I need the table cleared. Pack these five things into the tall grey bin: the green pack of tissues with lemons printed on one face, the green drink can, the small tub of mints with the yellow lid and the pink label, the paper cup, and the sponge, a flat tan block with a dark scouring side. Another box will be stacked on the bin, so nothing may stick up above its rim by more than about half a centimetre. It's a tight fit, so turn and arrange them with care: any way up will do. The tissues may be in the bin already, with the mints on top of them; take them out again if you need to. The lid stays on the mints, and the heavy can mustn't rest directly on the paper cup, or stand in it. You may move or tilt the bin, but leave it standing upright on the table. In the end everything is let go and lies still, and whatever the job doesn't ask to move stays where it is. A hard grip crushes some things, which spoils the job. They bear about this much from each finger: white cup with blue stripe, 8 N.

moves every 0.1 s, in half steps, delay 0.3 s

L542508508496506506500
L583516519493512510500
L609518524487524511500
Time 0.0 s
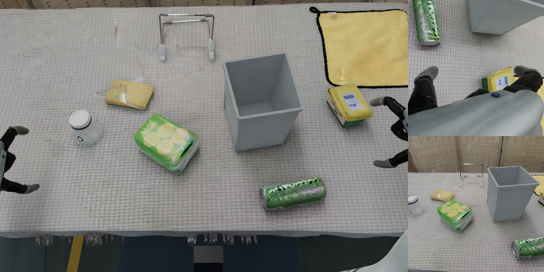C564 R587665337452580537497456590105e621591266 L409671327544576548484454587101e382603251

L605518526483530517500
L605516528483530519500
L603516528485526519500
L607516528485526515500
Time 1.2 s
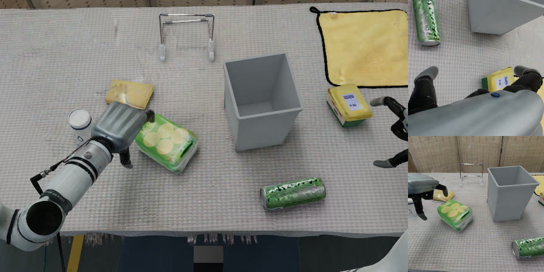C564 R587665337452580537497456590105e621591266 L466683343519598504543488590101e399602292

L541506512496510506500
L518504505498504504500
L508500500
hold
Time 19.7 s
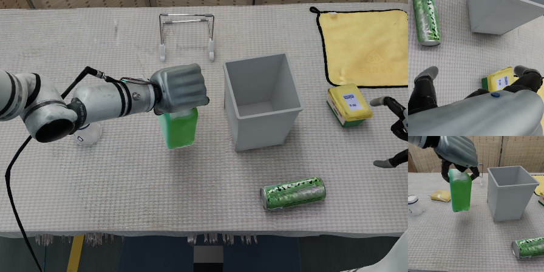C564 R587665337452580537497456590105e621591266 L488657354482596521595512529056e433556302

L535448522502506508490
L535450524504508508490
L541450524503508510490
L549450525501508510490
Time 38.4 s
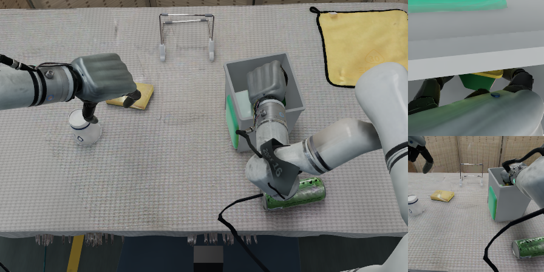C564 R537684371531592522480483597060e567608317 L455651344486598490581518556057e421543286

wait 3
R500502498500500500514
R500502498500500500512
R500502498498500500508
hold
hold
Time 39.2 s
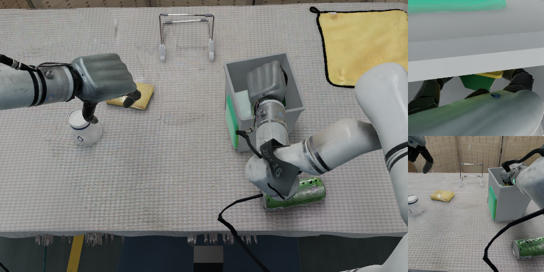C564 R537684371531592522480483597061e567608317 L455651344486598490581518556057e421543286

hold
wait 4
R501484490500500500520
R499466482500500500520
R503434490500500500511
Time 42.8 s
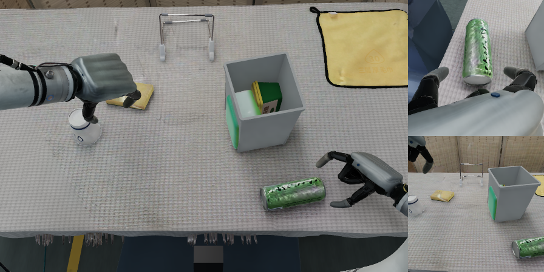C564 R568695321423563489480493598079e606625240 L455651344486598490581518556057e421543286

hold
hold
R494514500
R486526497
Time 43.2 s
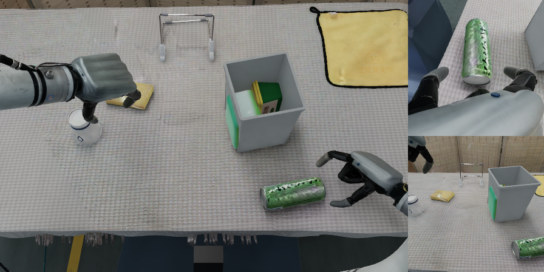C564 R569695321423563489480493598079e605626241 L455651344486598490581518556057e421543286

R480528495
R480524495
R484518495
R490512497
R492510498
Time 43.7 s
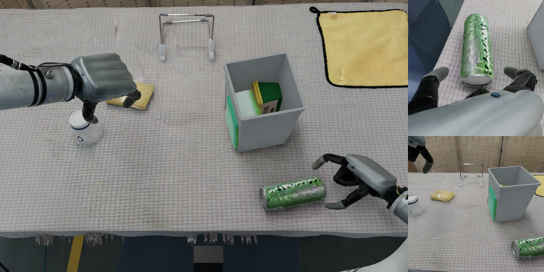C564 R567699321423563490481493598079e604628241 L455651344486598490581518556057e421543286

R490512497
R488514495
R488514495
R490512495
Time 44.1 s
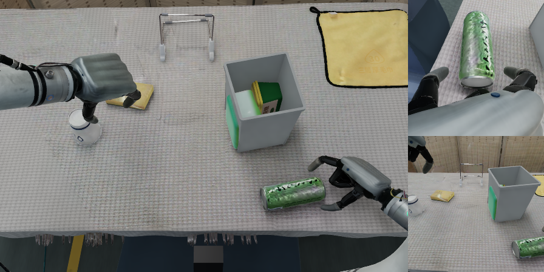C564 R565701321423563490481493598079e602630242 L455651344486598490581518556057e421543286

R494506498
R496504498
R496502498500500500460
R496502498500500500460
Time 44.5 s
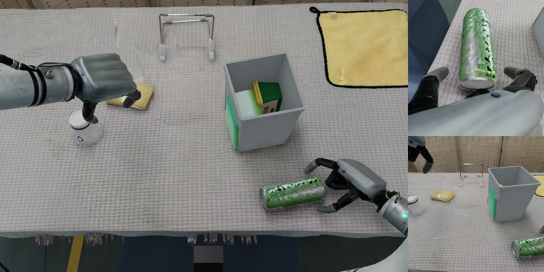C564 R564704321423563490481493598080e601631242 L455651344486598490581518556057e421543286

R498502498500500500471
R498502498500500500478
R498502498500500500478
R498502498500500500477
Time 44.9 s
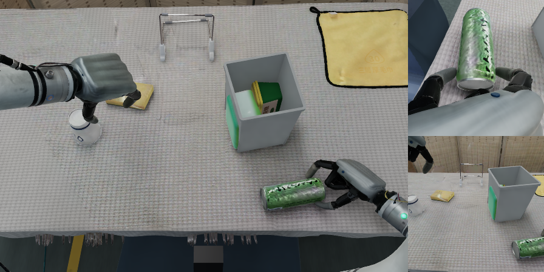C564 R563704321423563490481492598055e601631242 L455651344486598490581518556057e421543286

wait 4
R500486498
R500470498
R502474502
R502484504
R500490504
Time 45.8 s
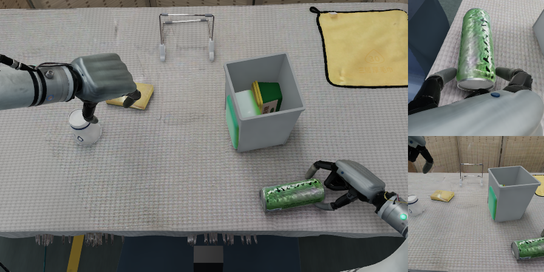C564 R563703320423563490481493598055e601631241 L455651344486598490581518556057e421543286

R500490504
R498490504
R498490504
R500492504
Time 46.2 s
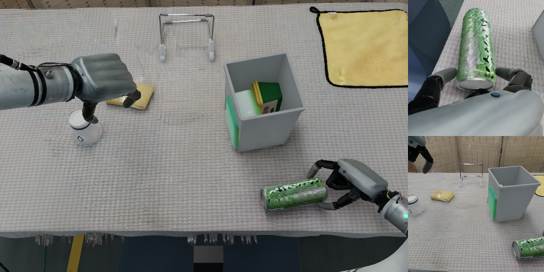C564 R563701320424564489481493598055e602629239 L455651344486598490581518556057e421543286

R500494504
R500498504
R500498502
hold
hold
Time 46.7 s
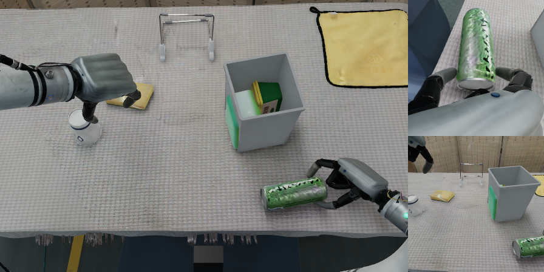C564 R563700320423563490481493598055e603628239 L455651344486598490581518556057e421543286

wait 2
R500478502492498496490
R500456504482496491490
R500440504479494487490
R502438504477494485490
R499428510477492483490
R499422514477490483490
R499420520479488481490
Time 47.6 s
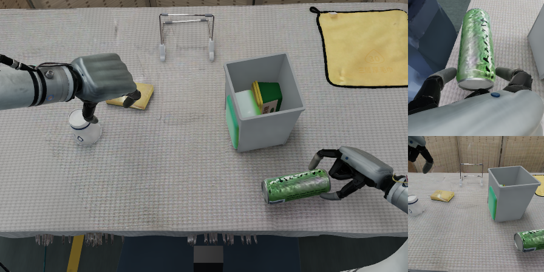C564 R563688322426564479480509598055e613612242 L455651344486598490581518556057e421543286

R499420522481486479490
R494416528485486477490
R494414532487486475490
R492418536489488473490
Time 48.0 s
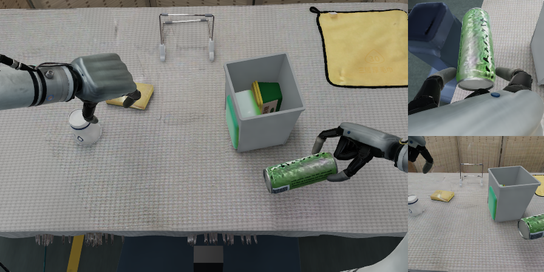C564 R561671326435566463475527593055e619584257 L455651344486598490581518556057e421543286

R492422538493488474490
R492432534497488476490
R494442534499488476490
R492450534501490474490
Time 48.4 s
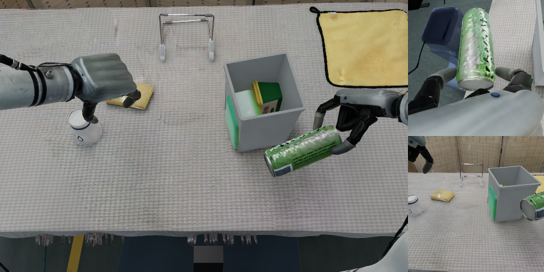C564 R558655331447570453474539588055e613560272 L455651344486598490581518556057e421543286

R490452535505490474490
R490456535507490474490
R490458537508492472490
R488460539512492471490
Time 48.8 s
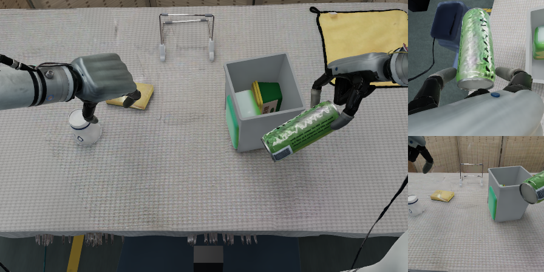C564 R555643337461576448475545586055e601545278 L455651344486598490581518556057e421543286

R488462539514492469490
R486468537516492467490
R484472537516492467490
R480478535518492465490
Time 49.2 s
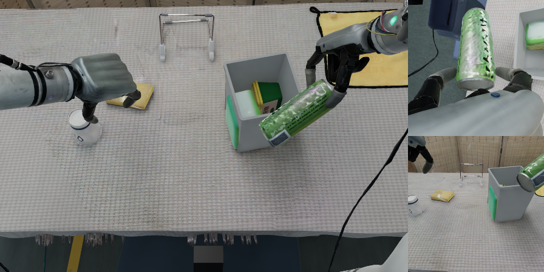C564 R551635344480585451482546587055e591539282 L455651344486598490581518556057e421543286

R480480537520494461490
R480484533520494457490
R480488531523498455490
R482494529525500451490
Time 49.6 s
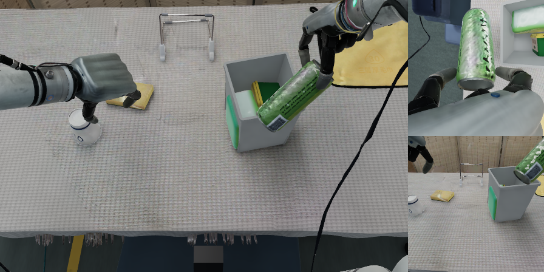C564 R548631350498591459490541591055e582536286 L455651344486598490581518556057e421543286

R482498527525500449490
R485500523527502449490
R487500521527504451490
R491500516523506455490
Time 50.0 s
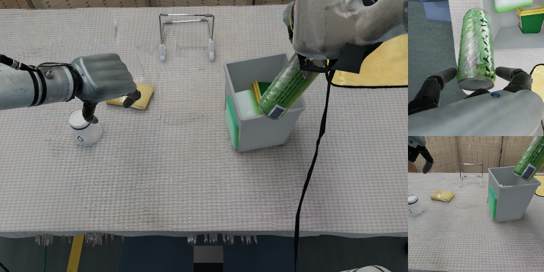C564 R544629355527593473503527596055e564536294 L455651344486598490581518556056e421543286

R495500512522506463490
R497500510518504473490
R500498508511502481490
R500494508507502490490
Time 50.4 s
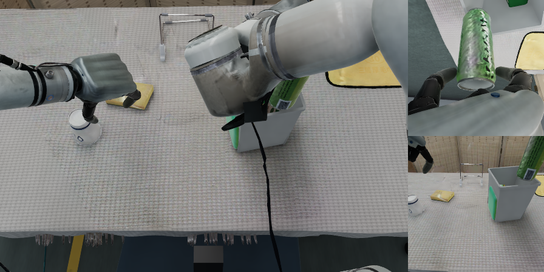C564 R541630357555582487515506599055e538544300 L455651344486598490581518556056e421543286

R500494508
R502492508
R502494506
R502494506
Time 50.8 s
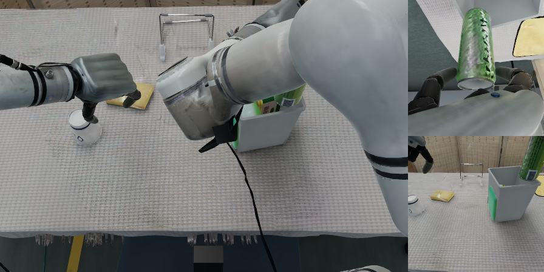C564 R541631358561578489517501599055e530548300 L455651344486598490581518556056e421543286

R502492506
R500494506
R500496504
hold
hold
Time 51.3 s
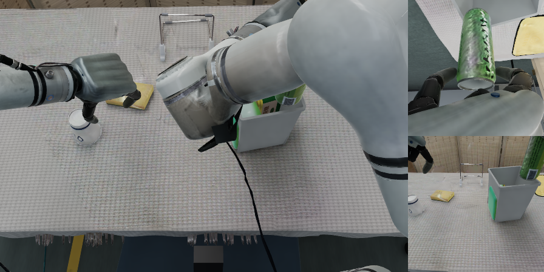C564 R541630358562578489517500599055e530549300 L455651344486598490581518556056e421543286

hold
R502522504500500502490
R502546506500500504490
R508568496
R515576489
R513582489
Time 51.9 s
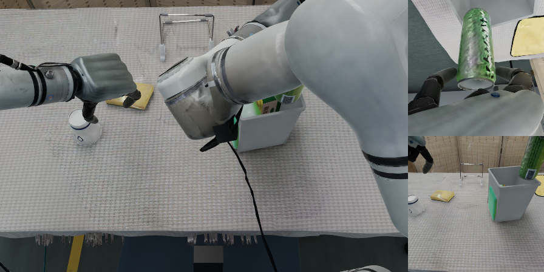C564 R541632359561579490517499599055e529550301 L455651344486598490581518556056e421543286

R506584494
R498582506492498500490
R495580514488498497490
R493578522482500497490
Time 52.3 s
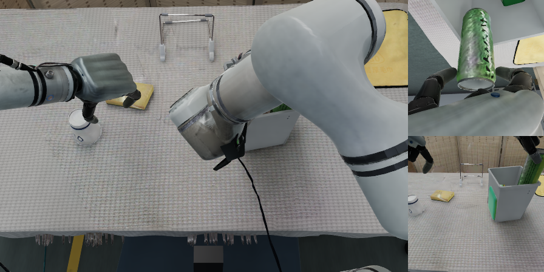C564 R543648358560579490517499599055e526559305 L455651344486598490581518556056e421543286

R493580524476502497490
R495570516484504501490
R498560504494502502490
R500534496
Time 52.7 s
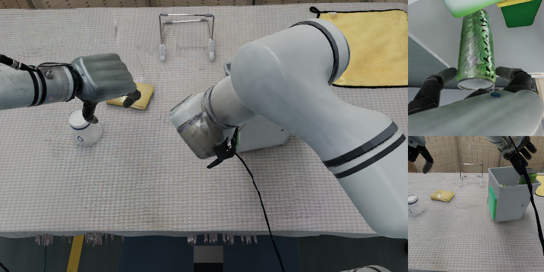C564 R542663362563576483515510598055e523571309 L455651344486598490581518556056e421543286

R500514496
hold
hold
hold
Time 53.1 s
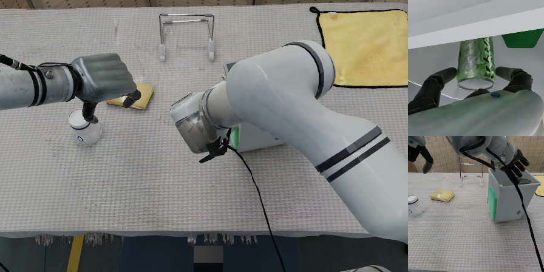C564 R541672363563575479516515598055e523580311 L455651344486598490581518556056e421543286

R500508500
R500514500
R500518500
R500518500
R500516500
R500512498
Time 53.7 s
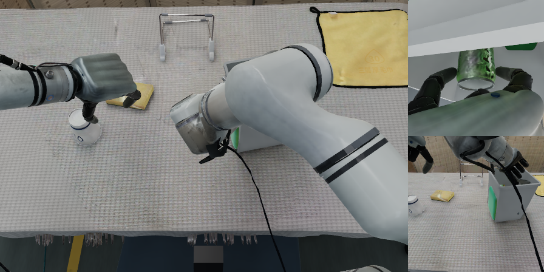C564 R541674364563575479516514598055e522581311 L455651344486598490581518556056e421543286

R498514500498500500490
R498516502
R500516500496500500490
R500516498
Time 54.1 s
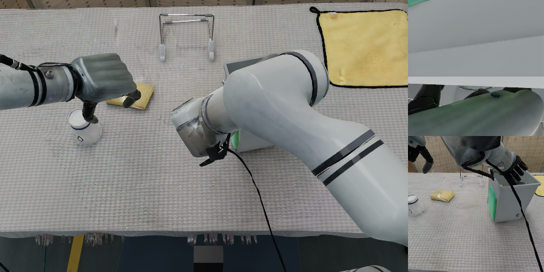C564 R541677364563575478516515598055e522584311 L455651344486598490581518556056e421543286

R500514498
R500508498
R500506498
R500506496
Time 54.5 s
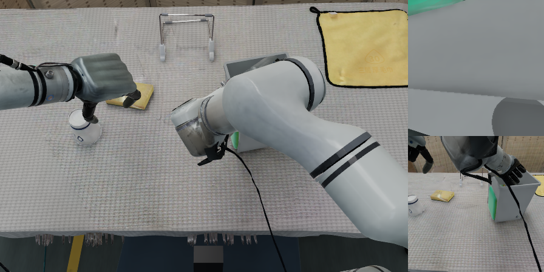C564 R541679364563574478516516597055e522586311 L455651344486598490581518556056e421543286

R500506496
R500504496
R500504496
R500504496
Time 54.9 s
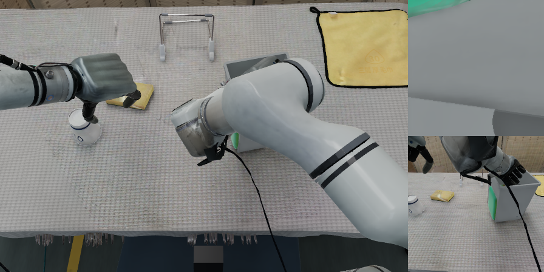C564 R541679364563574478516516597055e522587311 L455651344486598490581518556056e421543286

R500504496
R500504496
R500504496
R500504496498500502516
R500504498498500502516
R498504496498502500512
R496498502500500500505
R498498502
R498496504
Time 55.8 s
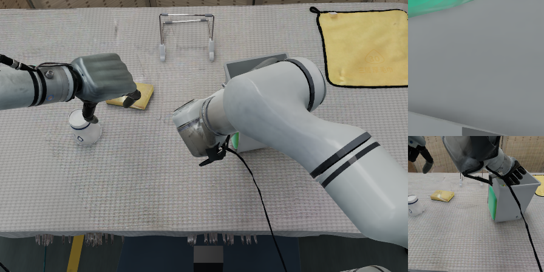C564 R541680364563574476516517597060e522586311 L455651344486598490581518556056e421543286

R498496504
R498498504
R500498502
hold
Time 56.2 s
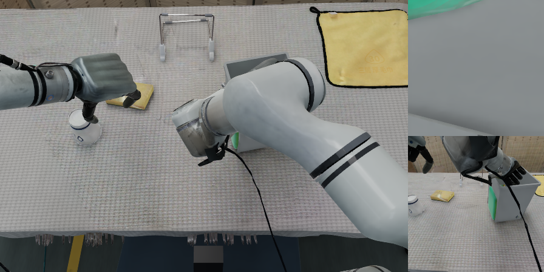C564 R541680364563574476516517597061e522587311 L455651344486598490581518556056e421543286

hold
hold
R486492497500500500519 L475528515498490492509
R472482494500500500519 L452554529495478486509
R472456502500500500512 L438570533491468481510
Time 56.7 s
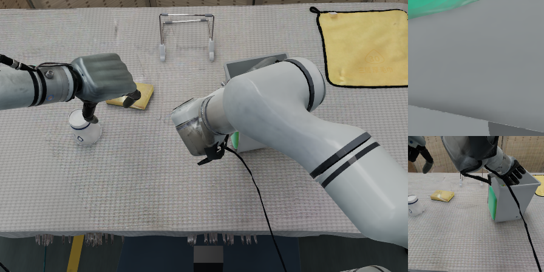C564 R541680364563574477516517597061e522586311 L455651344486598490581518556056e420545288

R482432507500502500507 L440570533493466478509
R487416513502502502505 L438570533495464478511
R489414511 L438568535495466480509
R491418512504498506500 L436566534497464478511
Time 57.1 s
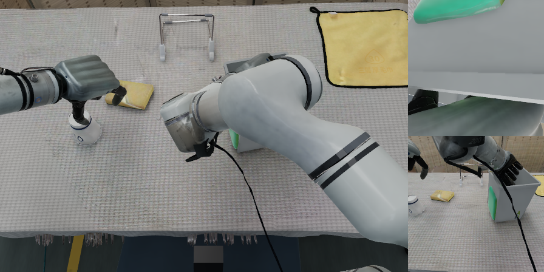C564 R537674364563574476516518597078e521582310 L445661350499599485572511569062e415553293

R493426512505496512500 L434564534499462478509
R519458513507490526500 L447556525499472484507
R543486518512486539500 L459544522500486492505
R575502514510484537500 L473530517500492494505
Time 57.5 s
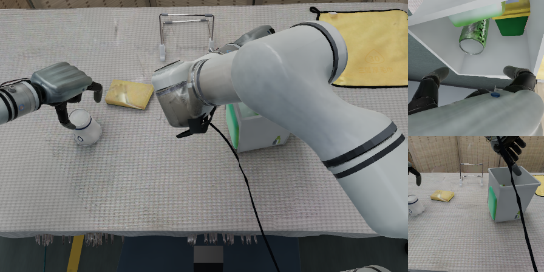C564 R535657366561576478514516598079e525568309 L431675357519597485552503585073e408569298

R583508513510484535500 L479522511500494496500
R586514503508486531500 L490514507
R582514497506488528500 L494508504
R577514492509490527500 L498504500
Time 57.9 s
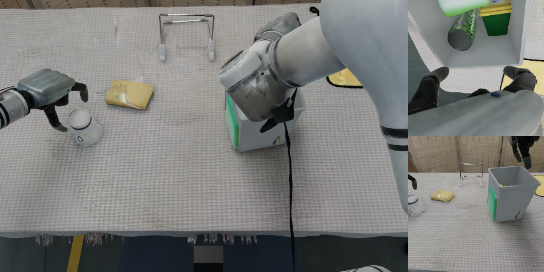C564 R543654371539592491501509600079e544554309 L423683361527596487542500591077e404580298

R575514490509492525500
R567514478511494525500
R564508472509500525500
R537508478507498516500e744682367
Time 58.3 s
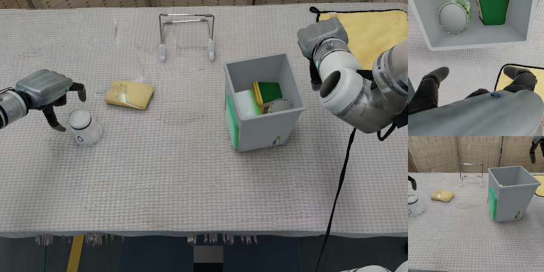C564 R558656371518598500492501600079e571553309 L422684362527595488541500591077e404583299

R541496480514500529500e731772277
R568486472522504539500e669802205
R604468464531510546500e603760161
R636450460541518550500e536696147
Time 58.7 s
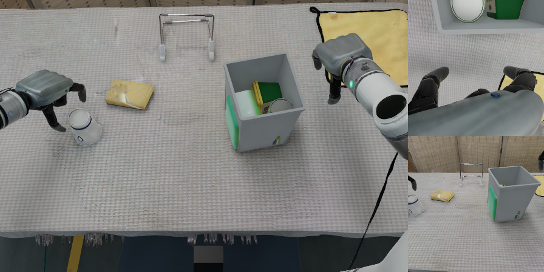C564 R563662364508600502484499599079e600569297 L422684362527595488541500591077e404583299

R650446434549522553500e468636148
R638456404549520553500e419580191
R610470400543514546500e412540283
R579476416538508544500e433514378
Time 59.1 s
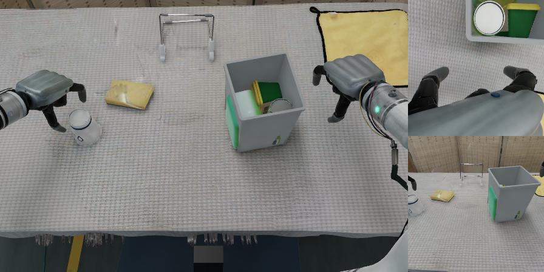C564 R567664356482598508481488597079e618602262 L422684362527595488541500591077e404583299

R547486445524502531500
R522498467513500519500
R505498486508500508500
R500502494
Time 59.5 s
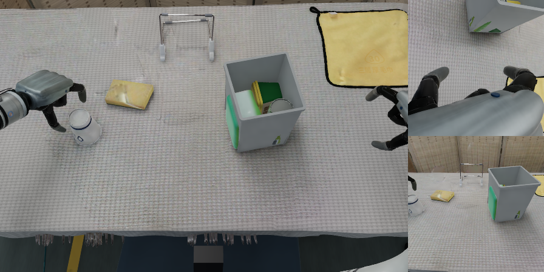C564 R586660340457584533495461592079e607611224 L422684362527595488541500591077e404583299

Re506494502
Re506492504
hold
hold
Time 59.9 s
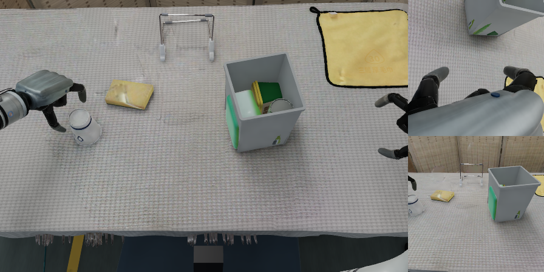C564 R588660337453580537497456590079e605612223 L422684362527595488541500591077e404583299

hold
hold
L504514500
L506528500
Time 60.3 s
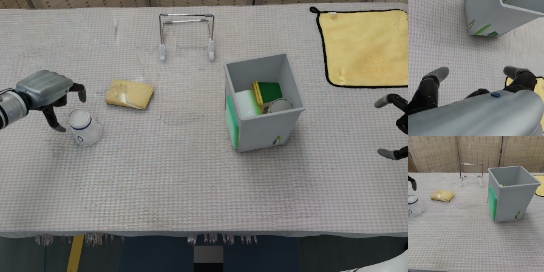C564 R587660337453580537497456590079e606611223 L422684362527595488541500591077e404583299

L506528500
L504522500
L504518502
L504510502
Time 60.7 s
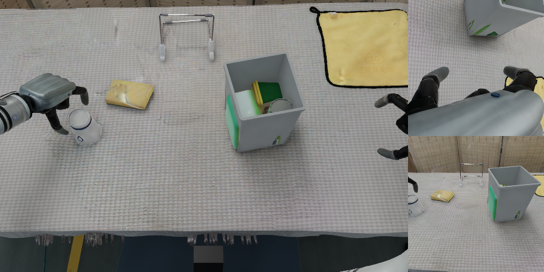C564 R587660337452580537497456590079e606611223 L422688362527595487541500591077e404586299

L502508502
L500510500
L502514500
L504512502
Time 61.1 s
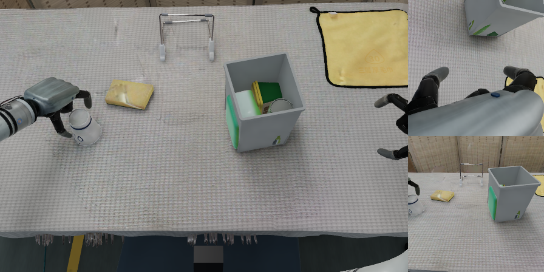C564 R587660337452580537497456590079e606611223 L423691362527595488541500591077e404589299

L504508502
hold
hold
hold
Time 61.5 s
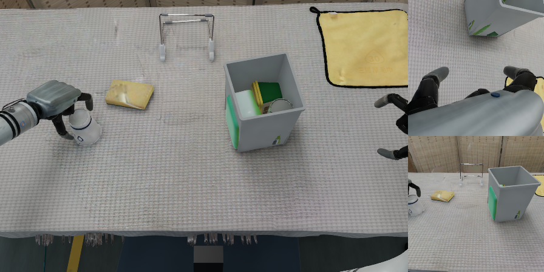C564 R587660337452580537497456590079e606611223 L423694361527595487541500591077e404591299

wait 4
L500500500500498500470
L500500500500498500470
L500500498500500500489
hold
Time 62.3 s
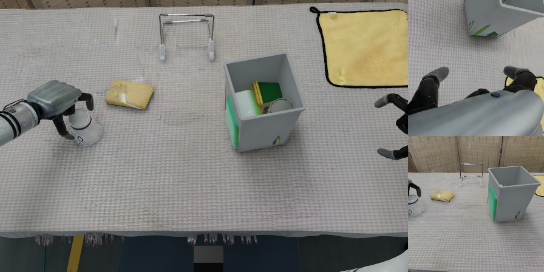C564 R587660337452580537497456590079e606611223 L423694362527595488541500591071e404592299

hold
hold
hold
hold
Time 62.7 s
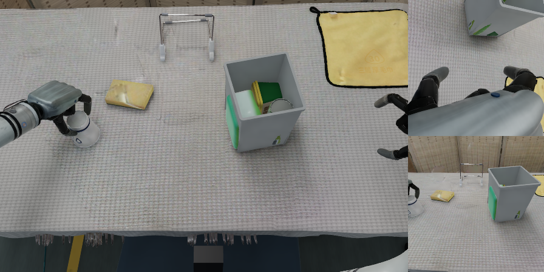C564 R587660337452580537497456590079e606611223 L423694362527595488541500591051e404591299

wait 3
L500486500
L500474500
L500482504
L500496502
hold
hold
L524474499
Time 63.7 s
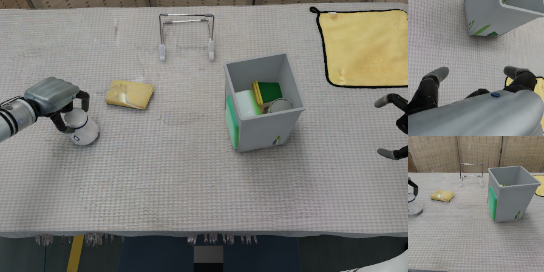C564 R587660337452580537497456590079e606611223 L423691362528595488540500591051e404587299

L546446501
L568424510502500496500
L574422508504500496500
L580422506504502496500
L582424507
